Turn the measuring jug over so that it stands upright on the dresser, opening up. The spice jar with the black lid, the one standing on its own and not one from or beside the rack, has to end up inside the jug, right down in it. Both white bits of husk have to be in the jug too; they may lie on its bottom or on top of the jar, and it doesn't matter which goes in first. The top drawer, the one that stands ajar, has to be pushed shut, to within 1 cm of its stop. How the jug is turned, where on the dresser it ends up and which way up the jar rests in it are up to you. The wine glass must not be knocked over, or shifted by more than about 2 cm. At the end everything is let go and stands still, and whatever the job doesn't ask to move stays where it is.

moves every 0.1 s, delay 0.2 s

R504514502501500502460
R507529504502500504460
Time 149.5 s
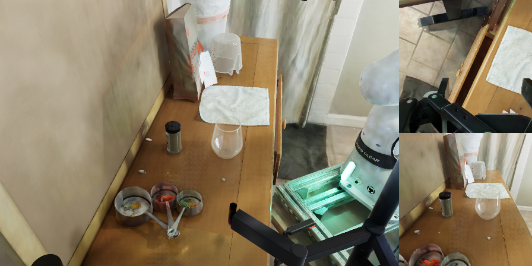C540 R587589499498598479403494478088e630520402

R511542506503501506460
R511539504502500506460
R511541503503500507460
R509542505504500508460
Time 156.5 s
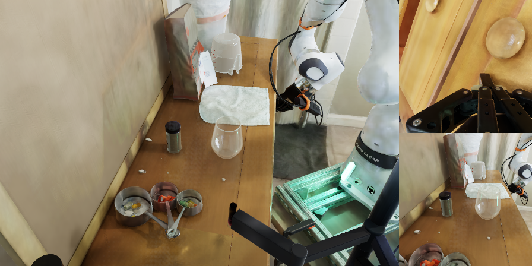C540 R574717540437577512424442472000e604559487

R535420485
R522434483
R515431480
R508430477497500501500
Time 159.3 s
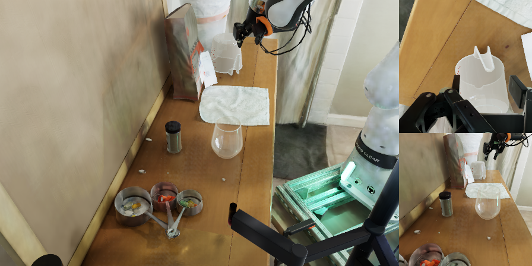C540 R543635529486591540406500467062e616519427

R493505500507501503500
R493505499506501503500
R493504499506500503500
R492503500506500503500
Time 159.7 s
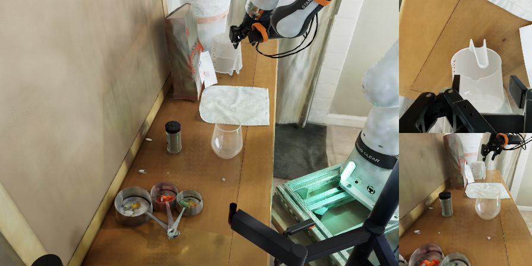C540 R540636529484587547406501467062e614519428

R494502501505500503500
R496501502503501502500
R497500503
R498499503
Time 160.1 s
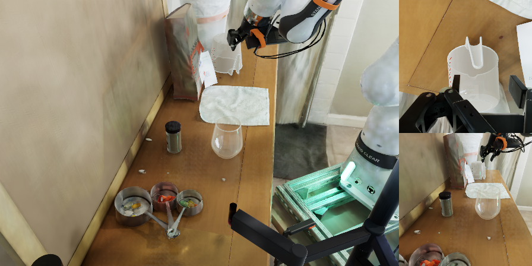C540 R538637529482584552406501467062e613520430

R499499502
R500499502
hold
hold
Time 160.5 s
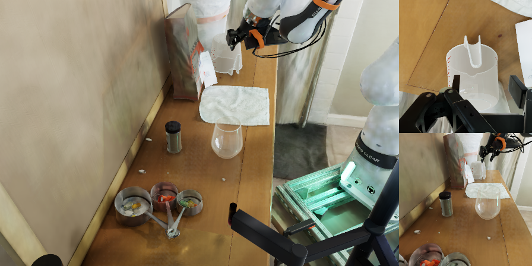C540 R537637529482583552405500468062e613520430

hold
hold
hold
R500514506
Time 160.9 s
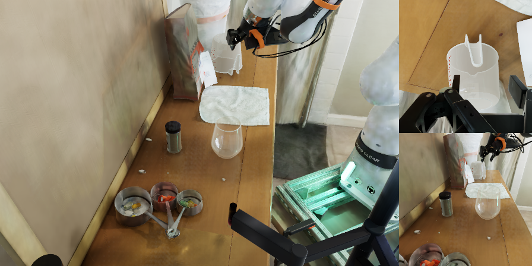C540 R537637529482583553405500468062e613520431

R501527512
R502534516
R499538517499499501500
R495536516
R493531514
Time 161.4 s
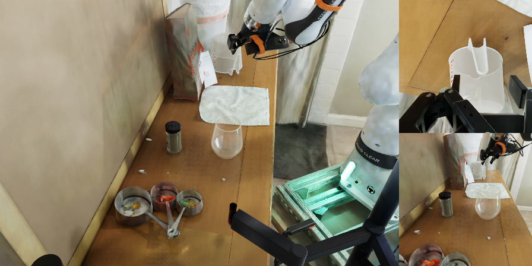C540 R539643531482583554405501467062e611521436

R493524512
R493518511
R494513510
R496509509
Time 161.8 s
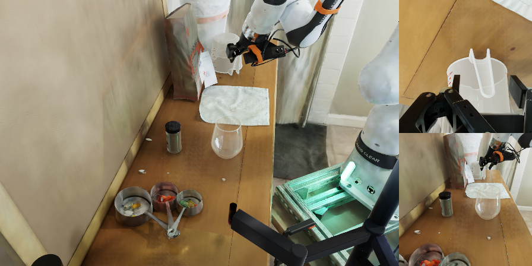C540 R538652535481583553406500467062e609524446

R497508509
R497508508
R497508507
R497508507
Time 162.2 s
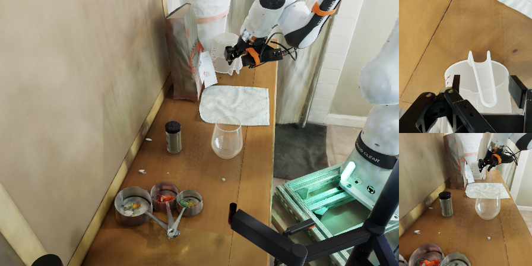C540 R537655537481583553406499467062e607526451

R498506506
R499503504
R500501503
hold
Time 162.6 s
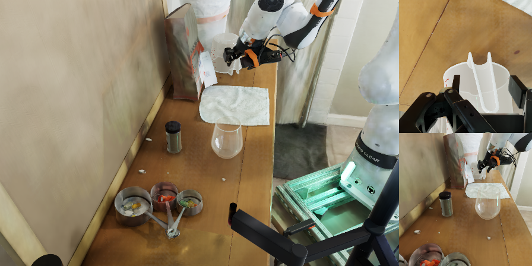C540 R536658538481583552406499467062e606528453

hold
hold
hold
hold
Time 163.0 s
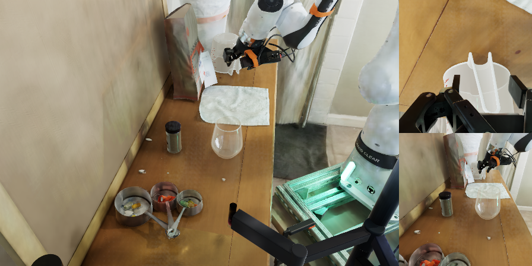C540 R536658539481583552406499467062e606528454

hold
hold
hold
hold
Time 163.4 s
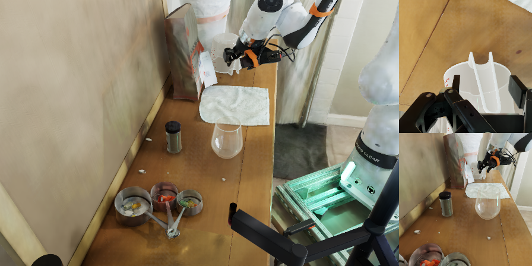C540 R536658539481583553406499467062e606528454

hold
hold
R501499500500500499460
R501499500500500499460
R501499500500500499460
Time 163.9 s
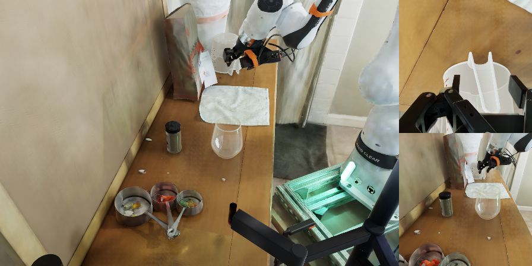C540 R536658539481583553406500467061e606528454

R501499500500500499460
R501499500500500499460
R501499500500500499468
R501499500500500499477
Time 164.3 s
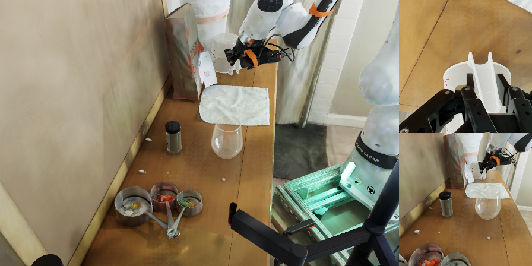C540 R536658539481583553406499467028e606528454

R501499499500500499478
R501499499501499499478
hold
hold
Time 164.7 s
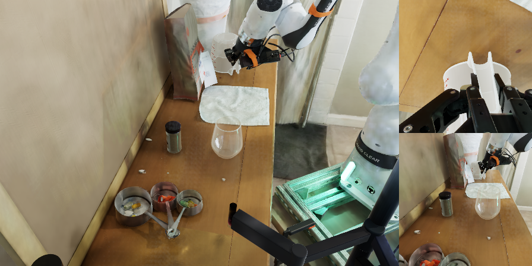C540 R536658539481583552406500467023e606528454

hold
hold
R501490498497500499490
R501481498494501498490
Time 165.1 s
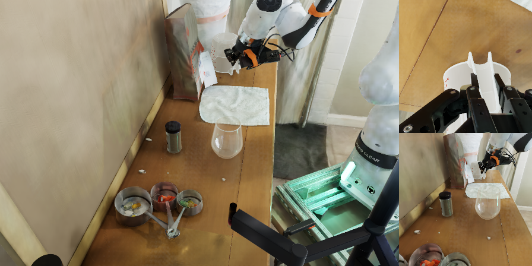C540 R536658539482583553406500467023e606528453

R501474498491501497490
R503469498490500496490
R505466498488502496490
R507463498487503495490
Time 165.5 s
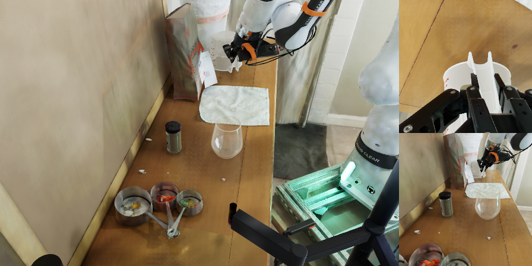C540 R535654539484587548405500467023e606527450

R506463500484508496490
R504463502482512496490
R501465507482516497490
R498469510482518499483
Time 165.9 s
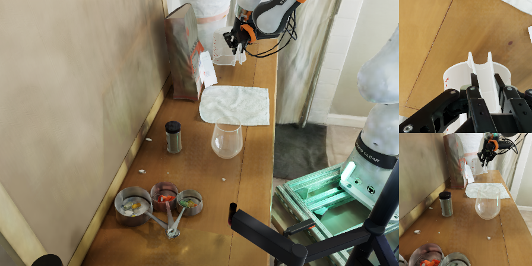C540 R537644537492594535404502473020e608523443

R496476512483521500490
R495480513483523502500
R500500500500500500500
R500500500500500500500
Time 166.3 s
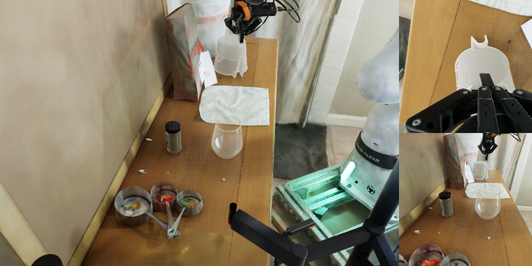C540 R539634536501598519401503489001e608522440

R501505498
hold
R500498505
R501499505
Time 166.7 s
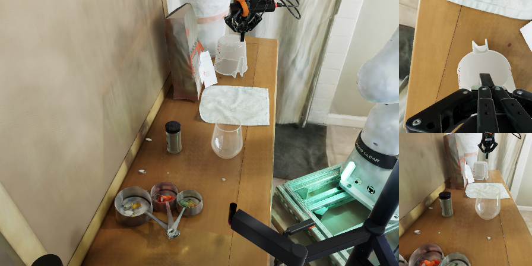C540 R539633535503599517401505491001e608523441

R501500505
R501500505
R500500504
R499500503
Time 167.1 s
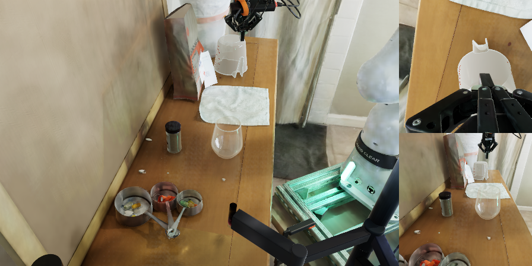C540 R539632535503599517401505491001e608522440

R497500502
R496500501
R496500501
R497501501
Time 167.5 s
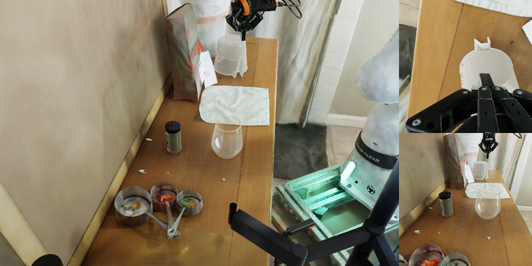C540 R540632536503598517400505491001e608522440

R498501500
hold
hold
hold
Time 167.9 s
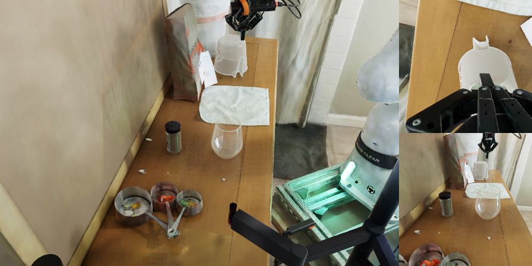C540 R540632536502598518400504491001e608522440

R500506496505498502540
R501511492510496503540
R504515487514494503540
R509515483517493502540
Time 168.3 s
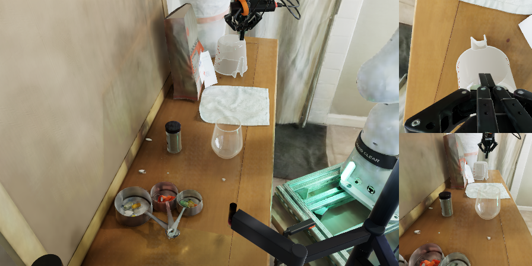C540 R538633537500598519400502491007e609522440

R511513481518493502540
R512511480518493502533
R512511480518493502525
R511512481518493503516
